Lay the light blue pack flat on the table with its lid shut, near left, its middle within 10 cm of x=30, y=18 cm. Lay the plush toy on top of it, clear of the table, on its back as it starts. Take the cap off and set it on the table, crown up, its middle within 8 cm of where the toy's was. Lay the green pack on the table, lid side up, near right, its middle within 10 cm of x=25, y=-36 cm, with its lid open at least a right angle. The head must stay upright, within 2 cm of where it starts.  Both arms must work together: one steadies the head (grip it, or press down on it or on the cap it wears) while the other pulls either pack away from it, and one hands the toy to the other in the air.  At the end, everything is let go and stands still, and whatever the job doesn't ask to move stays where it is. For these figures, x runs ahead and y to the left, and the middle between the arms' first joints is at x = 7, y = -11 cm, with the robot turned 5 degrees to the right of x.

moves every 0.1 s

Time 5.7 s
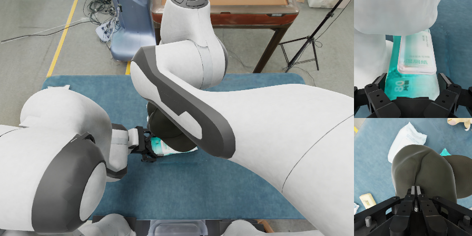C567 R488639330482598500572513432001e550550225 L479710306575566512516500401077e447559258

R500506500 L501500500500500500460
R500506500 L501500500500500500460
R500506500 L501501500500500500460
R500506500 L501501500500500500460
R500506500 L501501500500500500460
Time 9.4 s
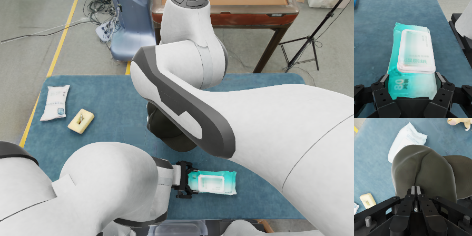C567 R488639330482598500572513432001e550550225 L517707267575566495494500400069e456555241

R500506499 L512500493
R500506499 L509499496
R500506499 L507498499
R500506499 L504501499
R500506499 L502505500
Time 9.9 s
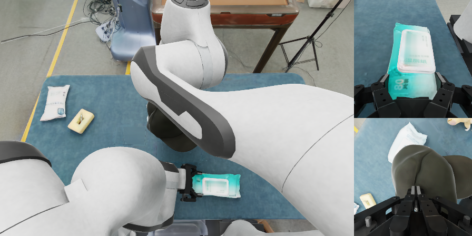C567 R488639330482598500572513432001e550550225 L521708265575566495494500400069e458556241

R500506499 L501506501
R500506499 L502504501
R500506499
R500506499
R500506499
R500506499
R500506499
R500506499
R500506499
R500506499
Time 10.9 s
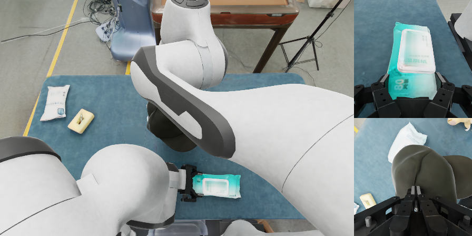C567 R488639330482598500572513432001e550550225 L521709265576565495494500400069e460557243

R500506499 L500500501500501500516
R500506499 L500500501500501500516
R500506499 L500500501500501500516
R500506499 L499500500500500500510
R500506499
